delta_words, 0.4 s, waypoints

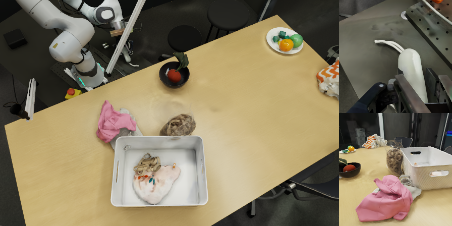R -280 1168 995, 18 78 -59, -95 -1 -30, 37. Camera 1104, 0 90 44, 100 0 0

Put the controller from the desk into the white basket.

R left 54 up 129 away 107 cw 5 tipright 1 close 37
